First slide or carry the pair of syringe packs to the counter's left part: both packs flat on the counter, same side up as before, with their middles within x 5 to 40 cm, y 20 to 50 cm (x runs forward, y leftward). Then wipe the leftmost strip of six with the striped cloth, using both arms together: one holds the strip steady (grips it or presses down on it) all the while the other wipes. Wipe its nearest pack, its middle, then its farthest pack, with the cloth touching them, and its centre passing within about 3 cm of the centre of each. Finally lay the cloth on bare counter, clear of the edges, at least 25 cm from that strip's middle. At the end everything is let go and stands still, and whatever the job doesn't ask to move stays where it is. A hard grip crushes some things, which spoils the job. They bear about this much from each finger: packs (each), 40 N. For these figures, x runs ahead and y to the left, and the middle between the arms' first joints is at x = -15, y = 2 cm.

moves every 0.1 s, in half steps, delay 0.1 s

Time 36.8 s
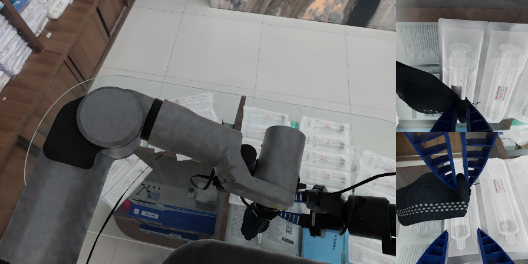C565 R553683278421557522527500596029e615624199 L544674283514599504515493599008e471588290

L512504575516502490493
L514502575518502490493
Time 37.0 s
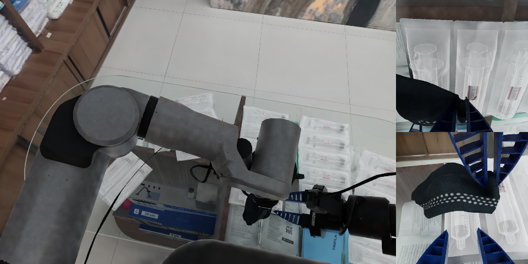C565 R553683278421557522527500596029e615624199 L545674290518598510516487598009e470588291

L512504575518500490493
L514504573516502490493e485522507
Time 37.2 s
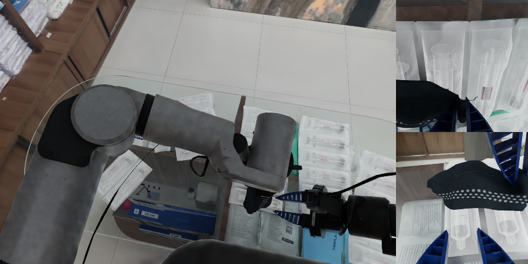C565 R553683278421557522527500596029e615624199 L547674298522596517516480597008e469588291

L512504575516502490493e485526507
L513502571516500490493
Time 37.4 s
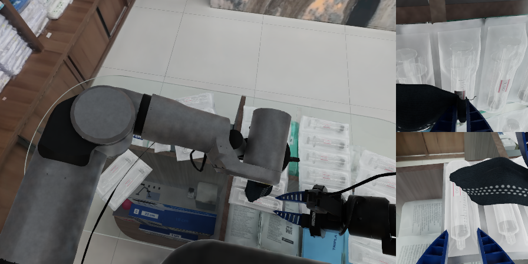C565 R553683278421557522527500596029e615624199 L548675305526594523516473595009e468590292

L514500573516502490493
L510502576517502492493
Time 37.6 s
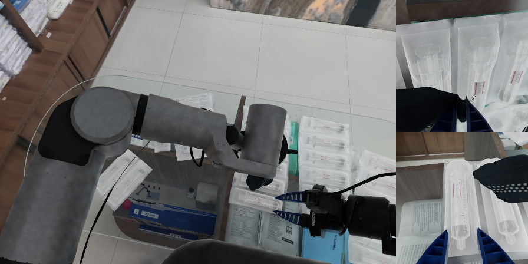C565 R553683278421557522527500596029e615624199 L550674313530591528516467593008e467591292

L510504576519500492493
L512504573518502490493
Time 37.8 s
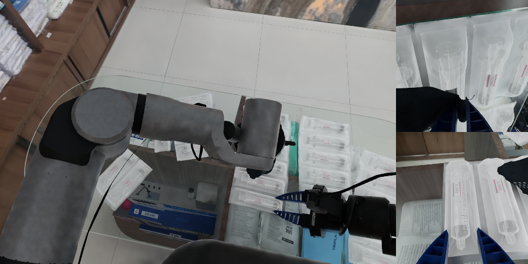C565 R553683278421557522527500596029e615624199 L552674323533587535515458590008e466593292

L513506571516502490493e496528501
L510506574517502492493
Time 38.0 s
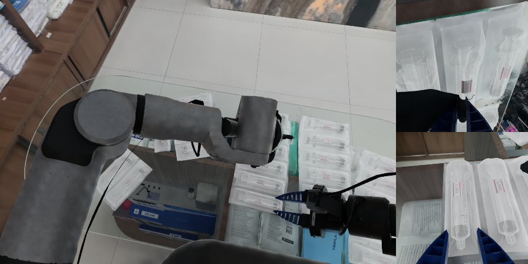C565 R553683278421557522527500596029e615624199 L554674328536585539515453587009e466594292

L513504571517502492493
L513502571519500492493
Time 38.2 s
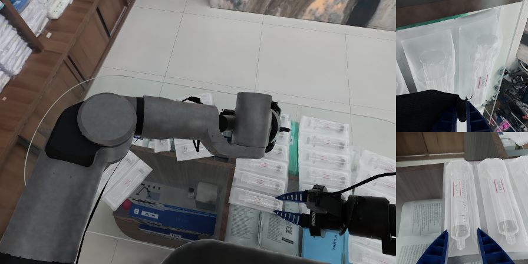C565 R553683278421557522527500596029e615624199 L555674335539581544514448584008e466597292

L505504542509500496493
L504506536507500496493
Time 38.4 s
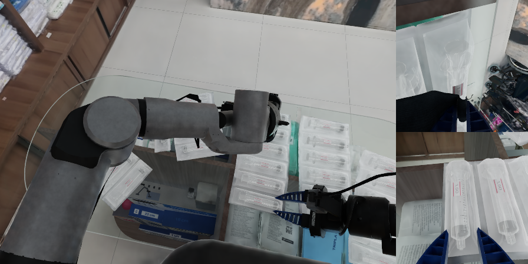C565 R553683278421557522527500596029e615624199 L556674342541577549513442581009e467599292

L508504545511500496493
L505506544511500496493
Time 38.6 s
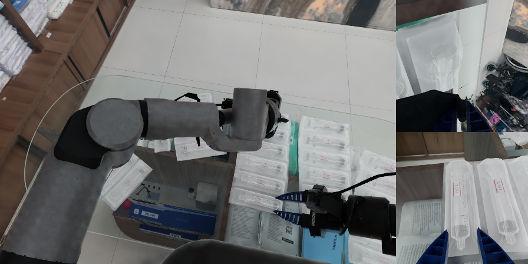C565 R553683278421557522527500596029e615624199 L557674346543575551512440579008e468600292

L501506524506500499493
L499504523506500499493
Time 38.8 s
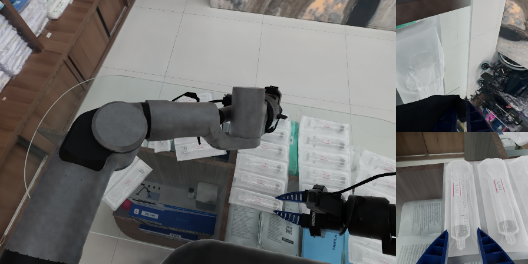C565 R553683278421557522527500596029e615624199 L558674349544572553511437577008e469601291

L503504524506502499493
L501506522506500499493
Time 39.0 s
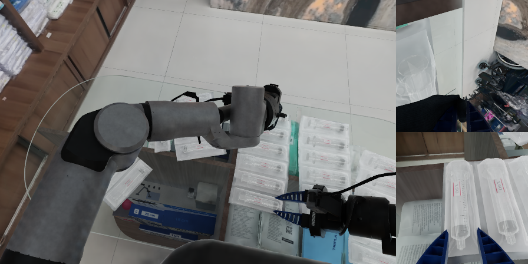C565 R553683278421557522527500596029e615624199 L559674352545571555511435575008e469602291

L500506518
L499506515504500499493
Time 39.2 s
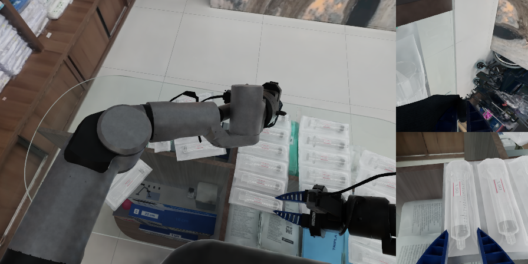C565 R553683278421557522527500596029e615624199 L559674354545569556510434574008e470603291

L499504515
L499506515504500499493
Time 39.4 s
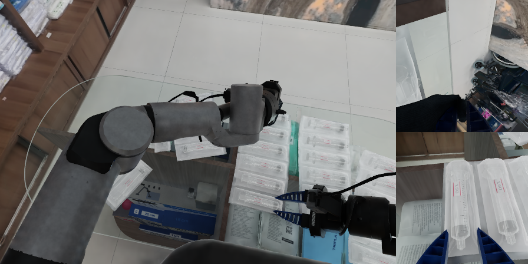C565 R553683278421557522527500596029e615624199 L560674355546568557510433573008e470603290

L499504515
L498506511
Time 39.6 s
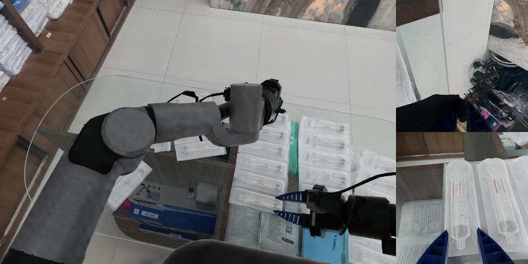C565 R553683278421557522527500596029e615624199 L560674357546567558510431572008e471604290

L497504507
L497504503e494510501
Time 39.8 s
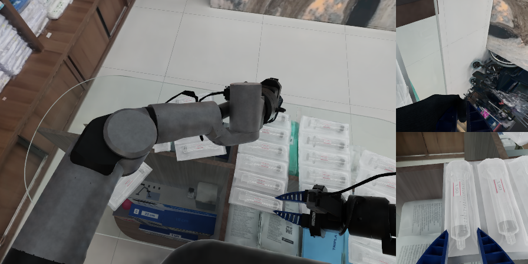C565 R553683278421557522527500596029e615624199 L560674357546567558510431572008e471604290

L496504501e494510501
L496506501
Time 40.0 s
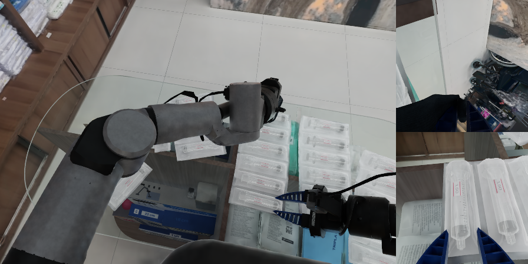C565 R553683278421557522527500596029e615624199 L560674357546567558510431572008e471605290

L496504501
L496504501
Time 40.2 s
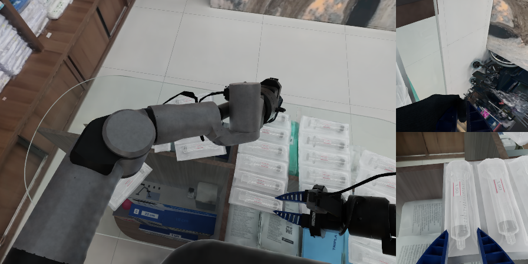C565 R553683277421557522527500596029e615624199 L560674357546567558510431572008e471605290

L496504501
L496504501
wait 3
L494462493489490496493
L489424486478478492493
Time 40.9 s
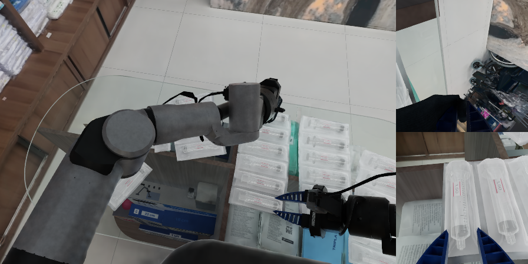C565 R553683277421557522527500596029e615624199 L559674357545569557509433574008e471604290

L497396484477474489493
L501394484478474491493
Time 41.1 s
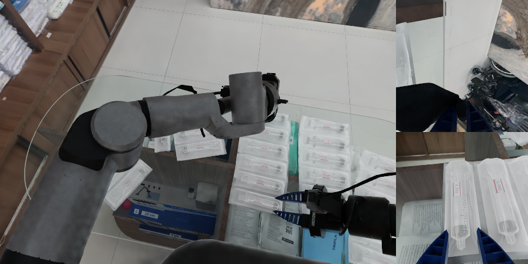C565 R553683277421557522527500596029e615624199 L557666356541573555499440580009e469599291

L494400483478474491493
L491402486478474491493
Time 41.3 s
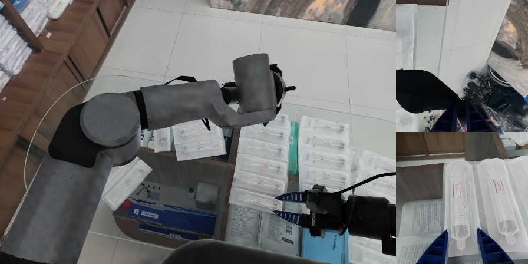C565 R553683277421557522527500596029e615624199 L556657354538577552490448584008e469594291

L470420486480474492493
L458430486482474492493
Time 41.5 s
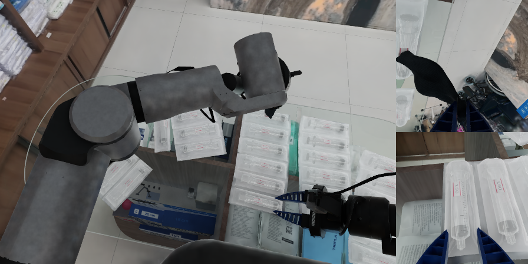C565 R553683277421557522527500596029e615624199 L553649352535580549480455587008e468589291

L443458490485478495493
L441474490489482496493
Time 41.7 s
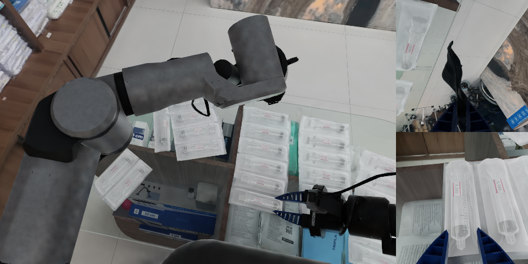C565 R553683277421557522527500596029e615624199 L547644351531583547470462587008e465585292

L441486490491486496493e445500512
L439492491491488496493e443504510
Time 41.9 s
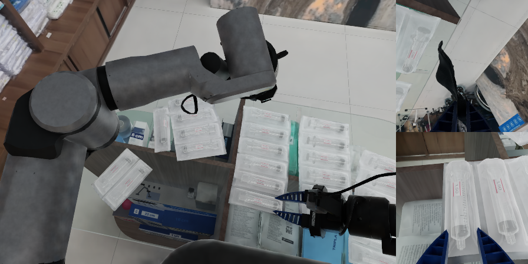C565 R553683277421557522527500596029e615624199 L540642350529584545464466587009e459584293

L435496491489486496493
L433496492489486498493
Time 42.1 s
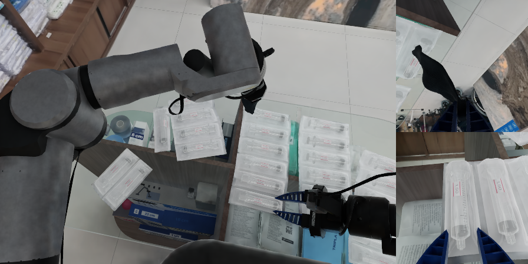C565 R553683277421557522527500596029e615624199 L533642349528586544459469586009e453584294

L458496495493492497493
L458496495495490497493
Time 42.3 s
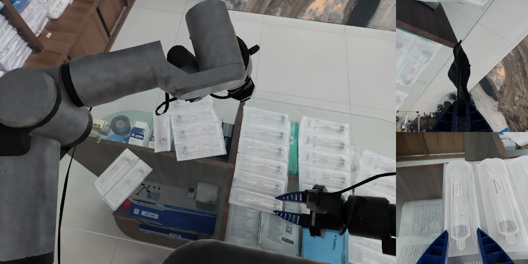C565 R553683277421557522527500596029e615624199 L527642348526587542455472585009e448584294

L443496492493486497493
L431496494491486498493
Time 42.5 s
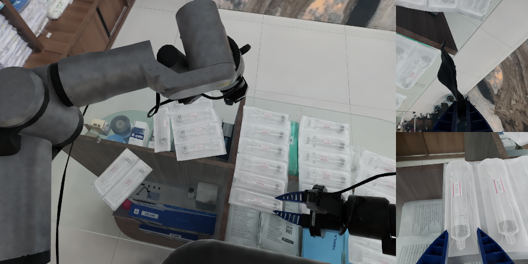C565 R553683277421557522527500596029e615624199 L522642348525588541451475583009e444583294

L458496495493490497493
L456496495494490499493
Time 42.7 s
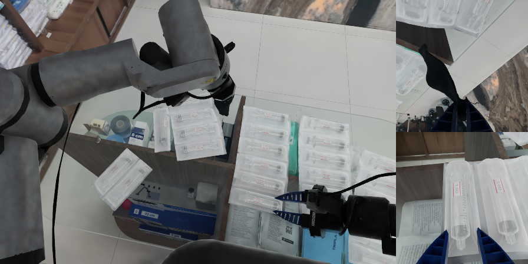C565 R553683277421557522527500596029e615624199 L515642347523589540447477582009e438583294

L445496491491488498493
L431496494491484498493e448480487
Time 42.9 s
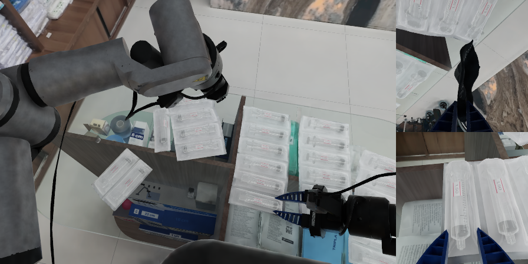C565 R553683277421557522527500596029e615624199 L510642346521590538444480580009e435582293

L456496495496490499493e467478489
L456494497498490498493
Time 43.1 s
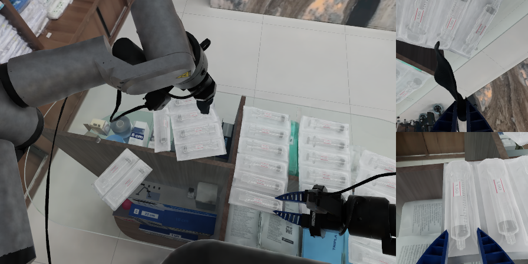C565 R553683277421557522527500596029e615624199 L503642346519591536439482577009e430581292

L445494493493486497493
L431498494492484500493
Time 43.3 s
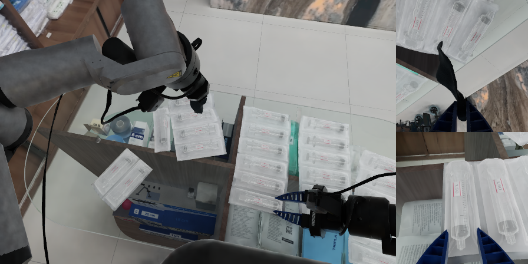C565 R553683277421557522527500596029e615624199 L498642345518592535436484575009e426580291

L458496497496490499493
L458496495496490499493
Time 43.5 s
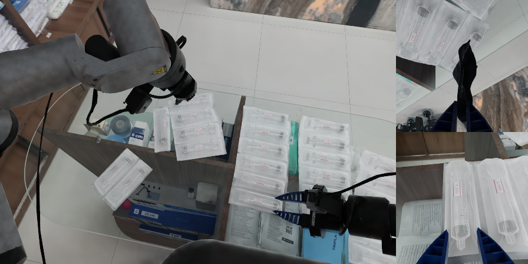C565 R553683277421557522527500596029e615624199 L491642345516593534432486572009e422579289

L443496492494486499493
L429496495494484499493
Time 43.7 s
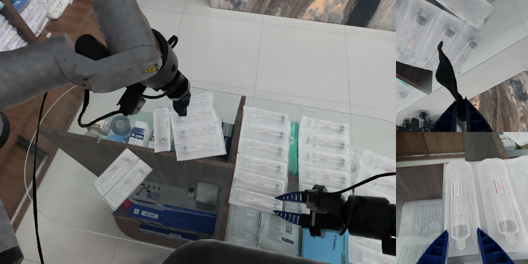C565 R553683277421557522527500596029e615624199 L484643344514594532428488568008e418579287

L458496497496490499493e473482481
L458496497496490499493e475482481
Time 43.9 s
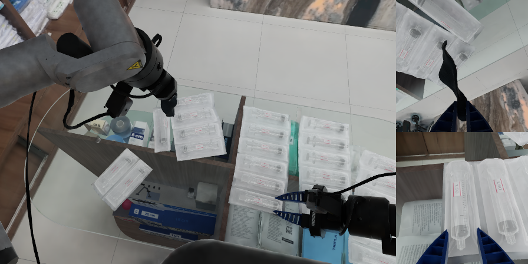C565 R553683277421557522527500596029e615624199 L479643343513594531425489565008e415578286

L444494496496486499493
L429496495494482499493
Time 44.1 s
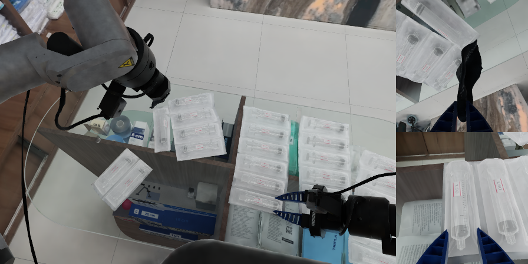C565 R553683277421557522527500596029e615624199 L474642343512595529423490562008e413576284

L456500495496488499493
L454500497496490501493
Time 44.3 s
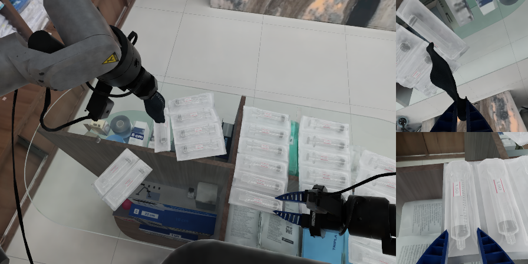C565 R553683277421557522527500596029e615624199 L467642342510595528419492558008e409576282

L441502494494486501493
L427502495494482501493
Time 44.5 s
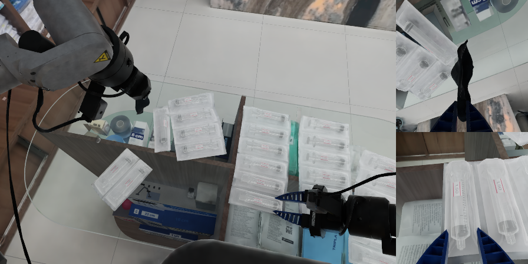C565 R553683277421557522527500596029e615624199 L460643341508596526416492554008e406576279

L456500497496488499493
L466520505496486499493
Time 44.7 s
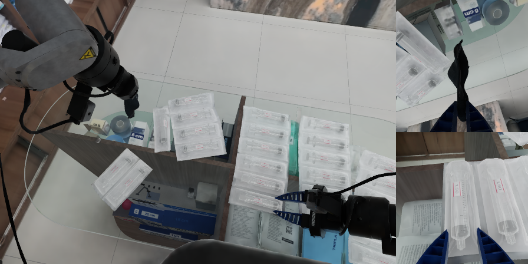C565 R553683277421557522527500596029e615624199 L454643341506597525413493549008e404576278

L461540510494482501493e500502500
L452550514492480502493e500504502
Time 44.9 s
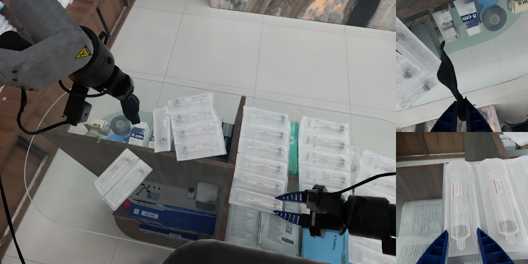C565 R553683277421557522527500596029e615624199 L452646341505597523411494545008e403576277

L449538519494480501493
L444530524494480501493
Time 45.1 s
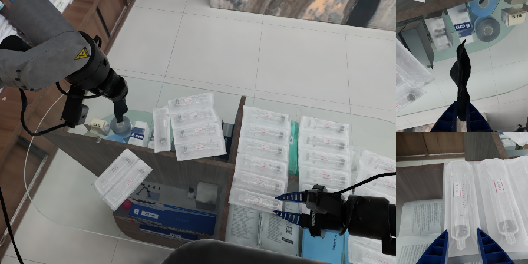C565 R553683277421557522527500596029e615624199 L446651343502598521408494539008e403577277

L463520518496486501493
L461516519498488500493
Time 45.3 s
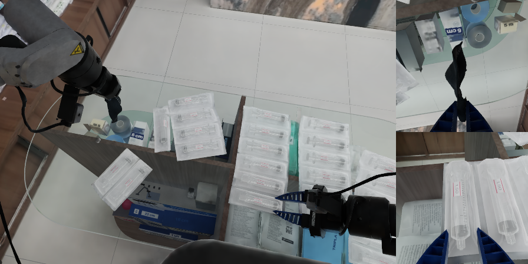C565 R553683277421557522527500596029e615624199 L441654345500598519406494533008e403578278

L450518525496488501493
L461514519498492500493
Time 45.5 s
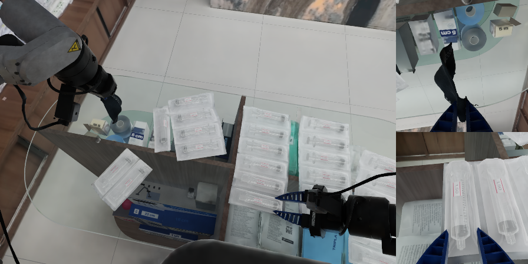C565 R553683277421557522527500596029e615624199 L436656347499598518404494529008e403579278

L465520516
L454526522
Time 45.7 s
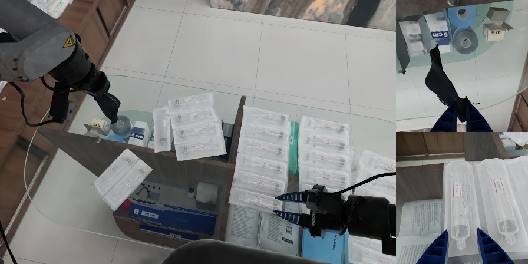C565 R553683277421557522527500596029e615624199 L431658349499599517404494528008e403580279

L459522519
L469532517
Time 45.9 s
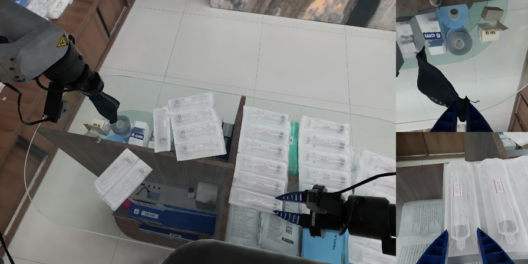C565 R553683277421557522527500596029e615624199 L425661350498599516404494526008e403582279

L467546519
L470540513
